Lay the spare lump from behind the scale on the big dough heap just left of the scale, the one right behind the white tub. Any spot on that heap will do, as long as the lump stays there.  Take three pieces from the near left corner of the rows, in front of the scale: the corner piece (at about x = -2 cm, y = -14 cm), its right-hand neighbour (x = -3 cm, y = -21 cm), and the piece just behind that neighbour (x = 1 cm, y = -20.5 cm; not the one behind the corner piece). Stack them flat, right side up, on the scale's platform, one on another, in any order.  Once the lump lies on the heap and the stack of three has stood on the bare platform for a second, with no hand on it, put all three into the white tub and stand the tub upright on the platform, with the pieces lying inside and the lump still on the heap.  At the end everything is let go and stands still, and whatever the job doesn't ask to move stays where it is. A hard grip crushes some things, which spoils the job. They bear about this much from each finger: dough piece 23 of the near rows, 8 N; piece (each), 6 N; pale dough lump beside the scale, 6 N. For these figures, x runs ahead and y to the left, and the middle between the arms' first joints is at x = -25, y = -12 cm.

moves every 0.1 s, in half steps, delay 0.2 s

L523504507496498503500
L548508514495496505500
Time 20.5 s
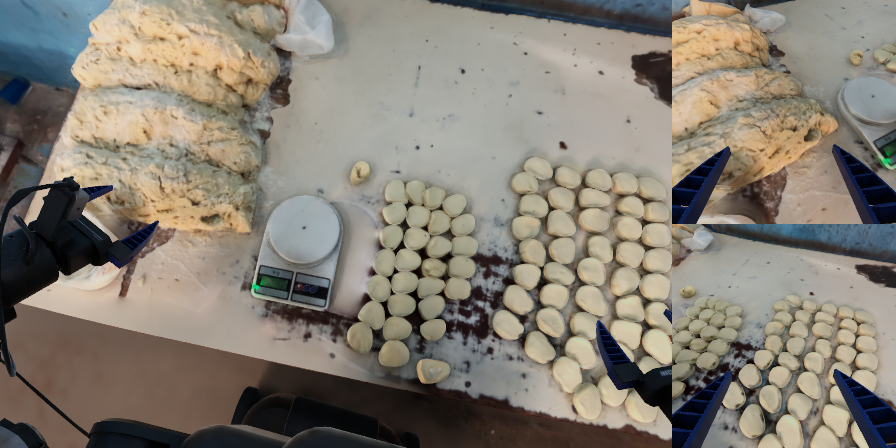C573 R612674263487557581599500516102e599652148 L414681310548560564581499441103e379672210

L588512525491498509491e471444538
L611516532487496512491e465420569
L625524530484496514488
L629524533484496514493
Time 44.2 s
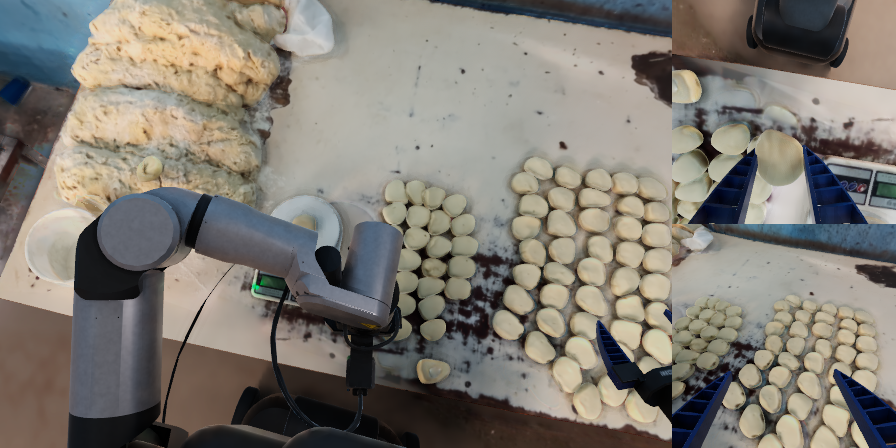C573 R612674263487557581599500516102e599652148 L510708259500598481400500501042e447623282

L490492519500486500500
L481484539500472500500
L465476571500452500500
L454472591500440500500
L443474606500432500500
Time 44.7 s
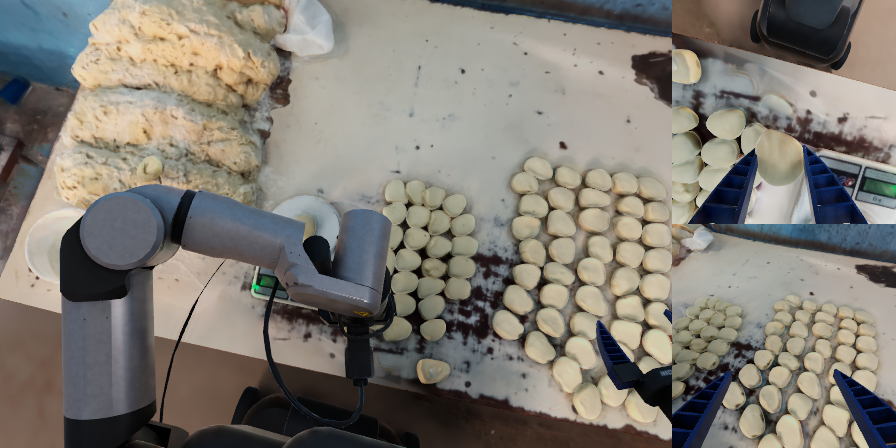C573 R612674263487557581599500516102e599652148 L507706264502598481401500487042e442622282

L442480609498428500500
L440488611500426500500
L440494611500428500500e450492486
L441506607500432500500
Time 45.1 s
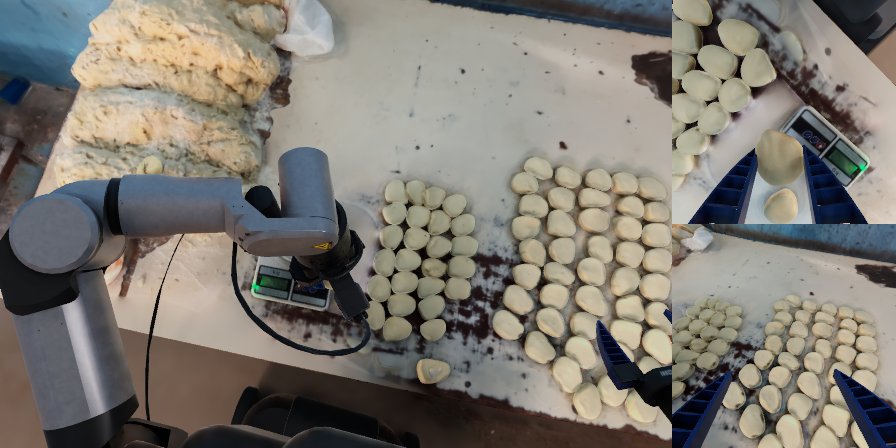C573 R612674263487557581599500516102e599652148 L497701285511598484418500442042e427620280

L443514606500432500500
L461530574500454500500
L474544546500474500500
L488544518498490500500
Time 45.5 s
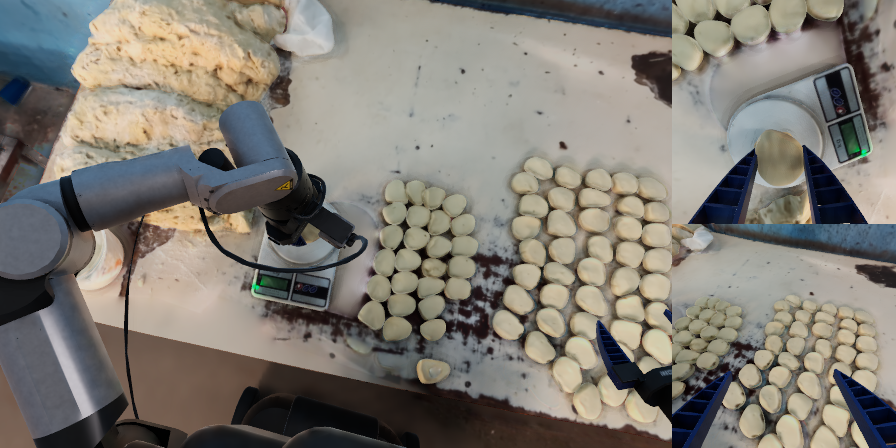C573 R612674263487557581599500516102e599652148 L486702306517598491453500412042e420620279

L495538507
L500522500500500500524
L498510500500500502524
L498504500500500500514
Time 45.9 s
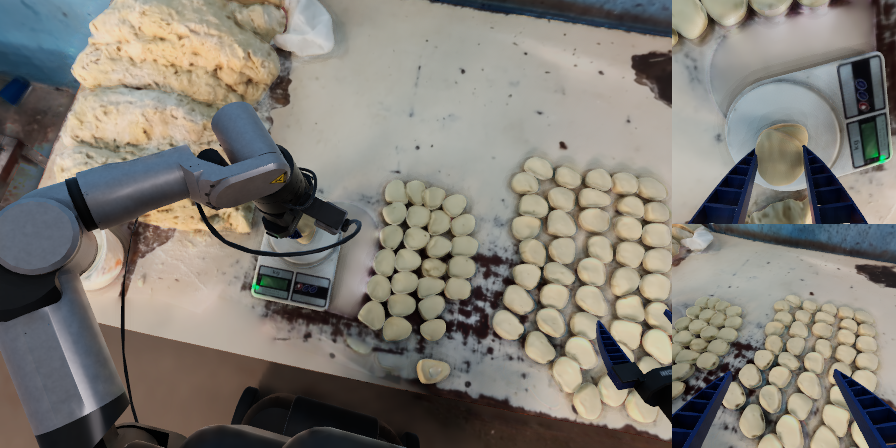C573 R612674263487557581599500516102e599652148 L484709310518598492460500408046e419623279

hold
hold
hold
hold
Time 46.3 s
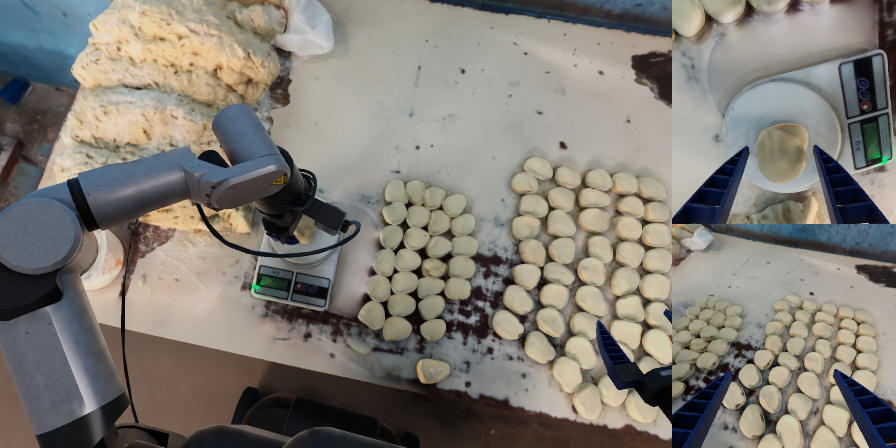C573 R612674263487557581599500516102e599652148 L483710310518598492460500408065e419623279

L502480500
L502458500500502500500
L520452483502512500500
L538458467502520500500
L566478435500530500500
L586494416500538500500
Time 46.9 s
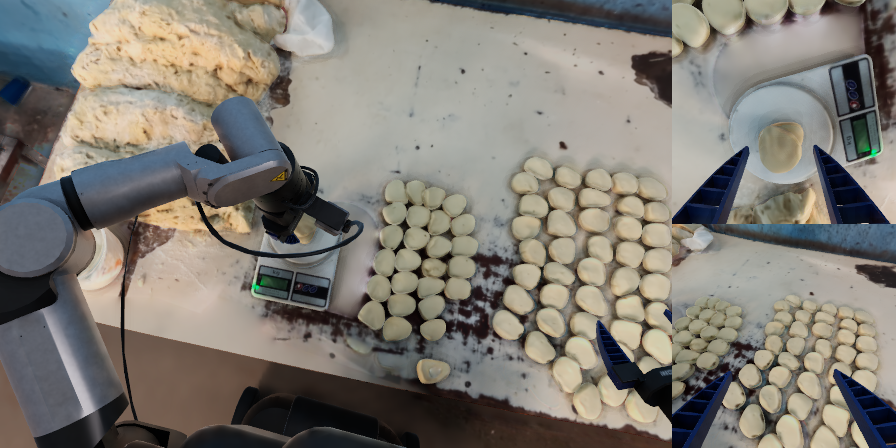C573 R612674263487557581599500516102e599652148 L485704307517598491456500410065e421621279

L594508405500542500500
L595512407502542500500
L594518405500542500500
L594518405500542498500
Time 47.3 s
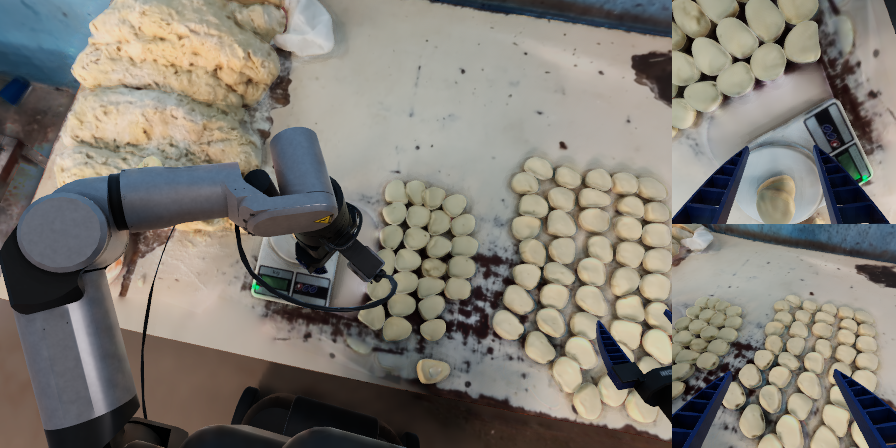C573 R612674263487557581599500516102e599652148 L501704291514598487434499425065e432620281

L589518410500538498500
L586516416502536498500
L566512437502528500500e573522490
L549508455500520500500e555518491
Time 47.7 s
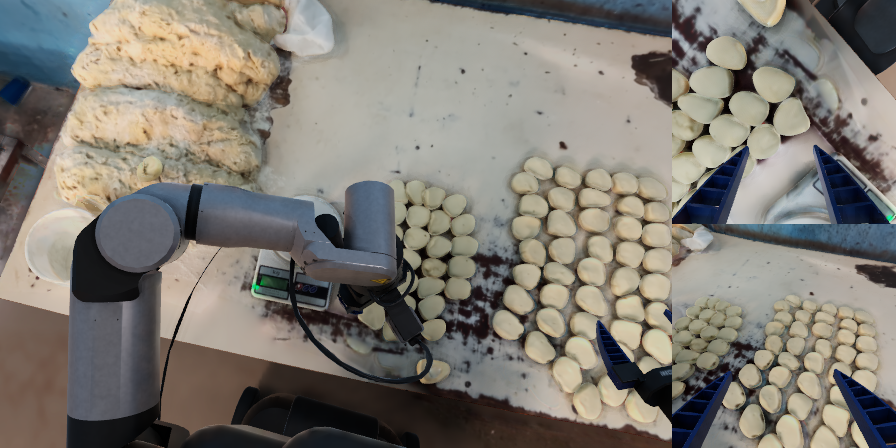C573 R612674263487557581599500516102e599652148 L519708272510598483416499446065e449622282

L525504478500510500500
L509500493
hold
hold
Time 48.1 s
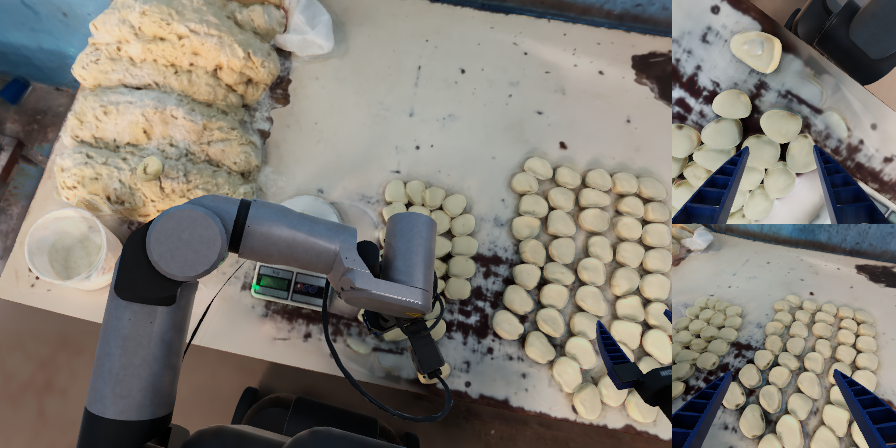C573 R612674263487557581599500516102e599652148 L527710264508598483410499457065e459625280

hold
L504522497
L505546493
L500560488
L501558490
L503552490498500500495
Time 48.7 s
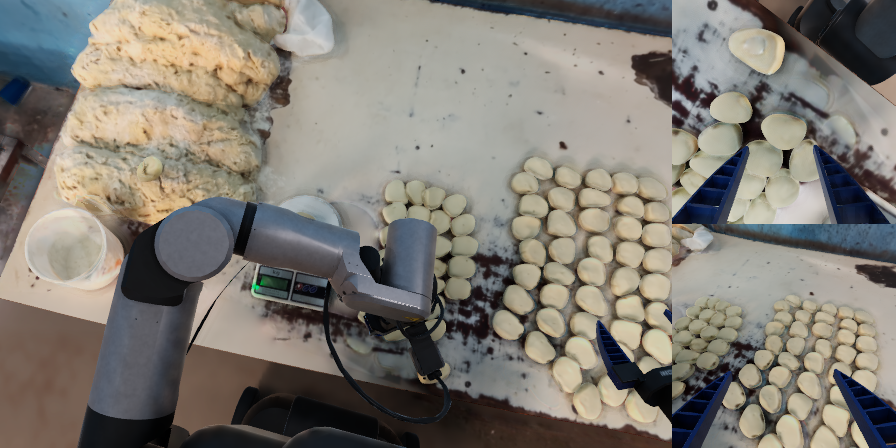C573 R612674263487557581599500516102e599652148 L528715263508598483410500457065e460627280

L503546490498498500495
L499528494498498500495
L498510498500500500495
L500502502500500500495
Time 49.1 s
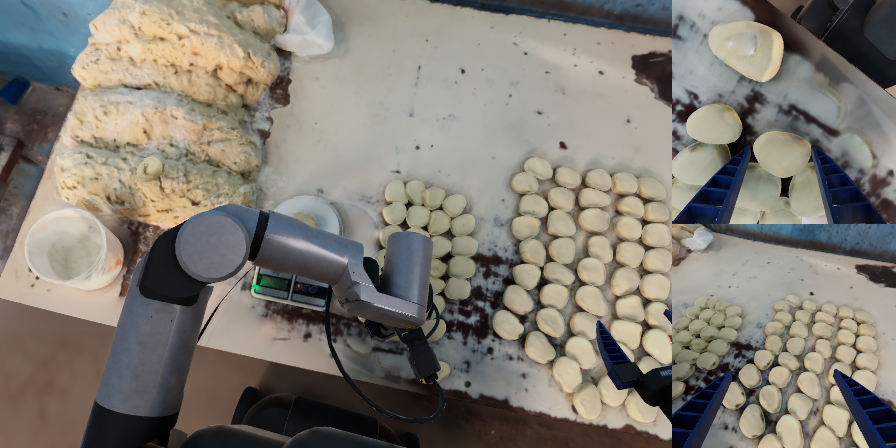C573 R612674263487557581599500516102e599652148 L529724261508598483410500457060e462632280

L500502500500500500495
L498500500500500500495
L498500500500500500495
L500500500500500500495
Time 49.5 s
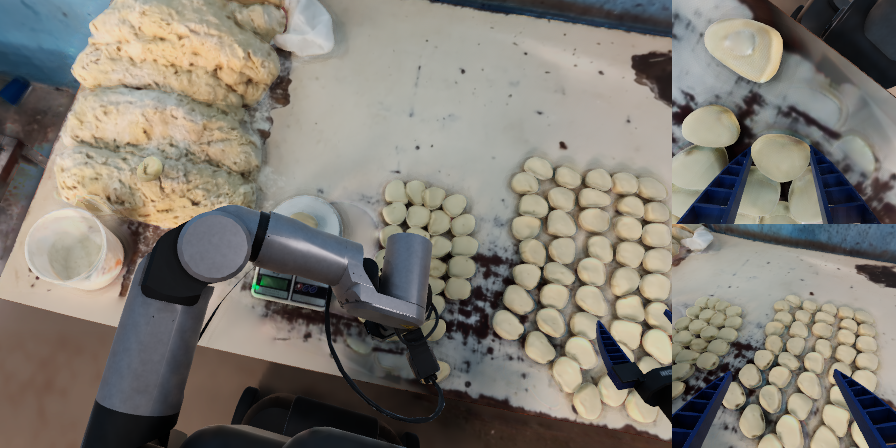C573 R612674263487557581599500516102e599652148 L529725261508598483410500457054e462633280

L500502500500500500495
L500480500500500500495
L500458500500500500495
L498430502500500500495
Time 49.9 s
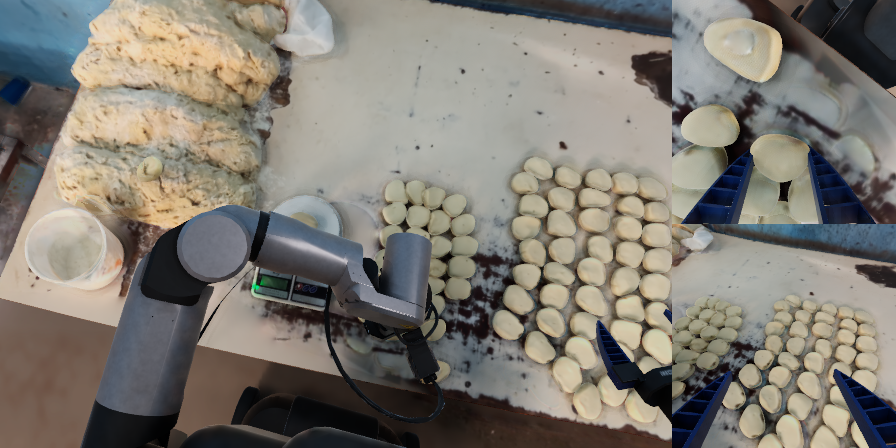C573 R612674263487557581599500516102e599652148 L529725261508598483410500457050e462632280

L497416506500500500495e482468502
L497426510502500500509e482472500
L497444508
L496470503
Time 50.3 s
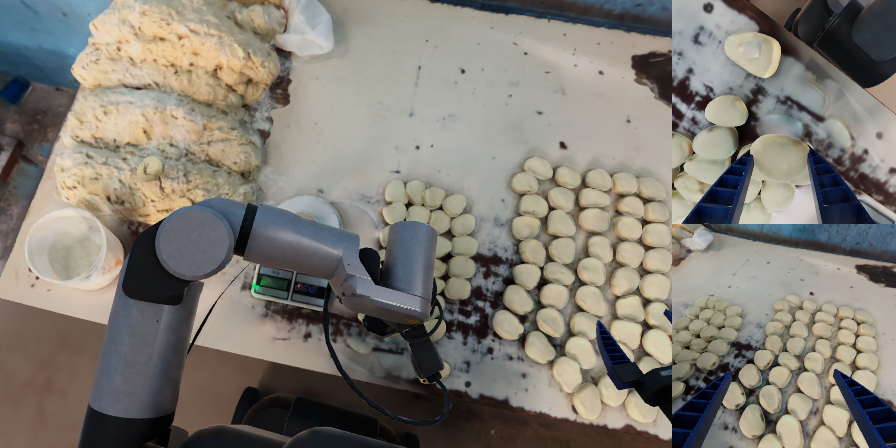C573 R612674263487557581599500516102e599652148 L528712262508598483410499456049e460627280

L498488500
hold
hold
hold
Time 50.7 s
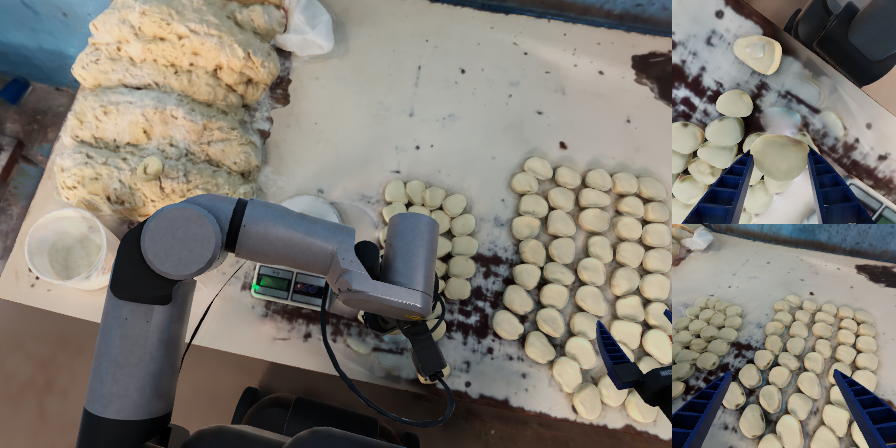C573 R612674263487557581599500516102e599652148 L527707263508598483410500456049e458625280

L484488518498504500500
L466478535498508500500
L442468566500512498500
L426462580500516498500
L413462592500514500500e428476502
